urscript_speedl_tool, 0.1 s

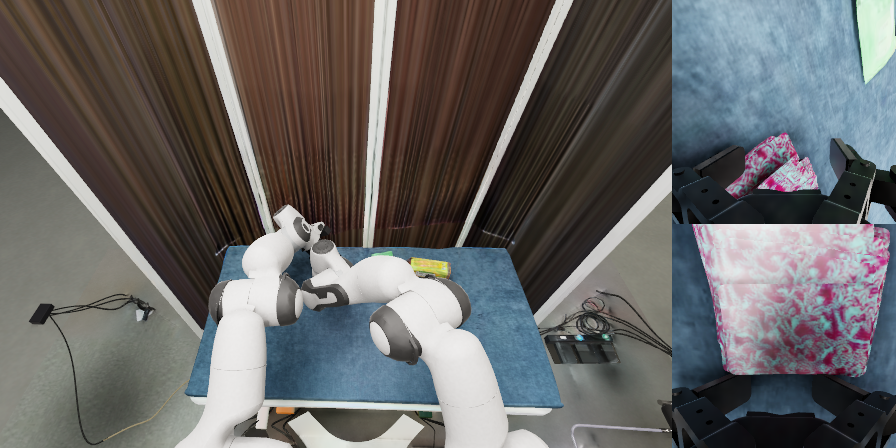R -55 1167 618, 1 100 -5, 100 -1 -3, 54. L -25 1138 749, 59 77 -24, 71 -63 -30, 70. Camera 1162, -2 76 65, 100 2 0

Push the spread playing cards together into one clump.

speedl(in_tool([0.022, 0.002, 0.001, 0.00, 0.01, -0.03]), a=5) # right
rq_move(94) # right
speedl(in_tool([0.000, 0.000, 0.000, 0.00, 0.00, 0.00]), a=5) # left
rq_move(45) # left
